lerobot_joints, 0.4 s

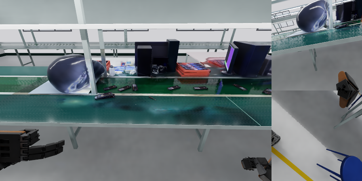R joints 81 -102 59 86 -109 -113 -69, 445 -555 29, 56 -1 -83, 2 100 0, 150, tips -94 -46 167, -184 -206 116, -160 -231 112, -38 -91 42, -19 -109 35. L joints -76 -64 -156 77 -118 -125 -29, 555 509 36, 81 1 -59, 32 -85 43, 151, tips -94 46 167, -183 207 116, -159 231 111, -37 91 42, -19 109 34. Torso joints 375. Base. Camera 86 0 600, 89 0 -47, 0 -100 -1
{"right_j1.pos": 81.4, "right_j2.pos": -101.5, "right_j3.pos": 59.1, "right_j4.pos": 86.2, "right_j5.pos": -108.6, "right_j6.pos": -113.2, "right_j7.pos": -69.0, "right_grip.pos": 100, "right_thumb_x.pos": -93.9, "right_thumb_y.pos": -45.7, "right_thumb_z.pos": 167.1, "right_index_x.pos": -183.5, "right_index_y.pos": -206.5, "right_index_z.pos": 115.8, "right_middle_x.pos": -160.2, "right_middle_y.pos": -230.7, "right_middle_z.pos": 111.8, "right_ring_x.pos": -37.6, "right_ring_y.pos": -90.7, "right_ring_z.pos": 42.3, "right_little_x.pos": -19.0, "right_little_y.pos": -109.1, "right_little_z.pos": 34.7, "left_j1.pos": -75.6, "left_j2.pos": -63.7, "left_j3.pos": -156.1, "left_j4.pos": 77.4, "left_j5.pos": -118.2, "left_j6.pos": -125.3, "left_j7.pos": -29.2, "left_grip.pos": 100, "left_thumb_x.pos": -94.1, "left_thumb_y.pos": 46.0, "left_thumb_z.pos": 166.9, "left_index_x.pos": -182.8, "left_index_y.pos": 207.4, "left_index_z.pos": 115.7, "left_middle_x.pos": -159.2, "left_middle_y.pos": 231.4, "left_middle_z.pos": 111.3, "left_ring_x.pos": -37.2, "left_ring_y.pos": 90.8, "left_ring_z.pos": 42.2, "left_little_x.pos": -18.6, "left_little_y.pos": 109.2, "left_little_z.pos": 34.4, "t1.pos": 375.0, "forward.pos": 0.0, "left.pos": 0.0, "turn_left.pos": 0.0}

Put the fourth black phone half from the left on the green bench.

{"right_j1.pos": 81.4, "right_j2.pos": -101.5, "right_j3.pos": 59.1, "right_j4.pos": 86.2, "right_j5.pos": -108.6, "right_j6.pos": -113.2, "right_j7.pos": -69.0, "right_grip.pos": 100, "right_thumb_x.pos": -93.9, "right_thumb_y.pos": -45.7, "right_thumb_z.pos": 167.1, "right_index_x.pos": -183.5, "right_index_y.pos": -206.5, "right_index_z.pos": 115.8, "right_middle_x.pos": -160.2, "right_middle_y.pos": -230.7, "right_middle_z.pos": 111.8, "right_ring_x.pos": -37.6, "right_ring_y.pos": -90.7, "right_ring_z.pos": 42.3, "right_little_x.pos": -19.0, "right_little_y.pos": -109.1, "right_little_z.pos": 34.7, "left_j1.pos": -74.5, "left_j2.pos": -61.6, "left_j3.pos": -155.5, "left_j4.pos": 79.6, "left_j5.pos": -122.4, "left_j6.pos": -122.4, "left_j7.pos": -32.9, "left_grip.pos": 48, "left_thumb_x.pos": -94.7, "left_thumb_y.pos": 66.7, "left_thumb_z.pos": 155.1, "left_index_x.pos": -123.0, "left_index_y.pos": 149.0, "left_index_z.pos": 152.0, "left_middle_x.pos": -98.5, "left_middle_y.pos": 167.9, "left_middle_z.pos": 149.2, "left_ring_x.pos": -37.2, "left_ring_y.pos": 90.8, "left_ring_z.pos": 42.2, "left_little_x.pos": -18.6, "left_little_y.pos": 109.2, "left_little_z.pos": 34.4, "t1.pos": 375.0, "forward.pos": 0.0, "left.pos": 0.0, "turn_left.pos": 0.0}
